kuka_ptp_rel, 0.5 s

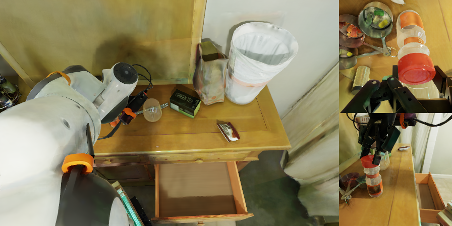R joints 14 -2 49 -137 47 146 -91, 208 513 139, -22 45 -87, -89 -45 0, 52. Camera 167 -7 820, 30 43 -85, 81 -58 -1

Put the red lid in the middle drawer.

PTP_REL {A1 1.42, A2 -9.02, A3 -3.24, A4 -1.22, A5 2.58, A6 -7.67, A7 0.29}
GRIP(40.1)
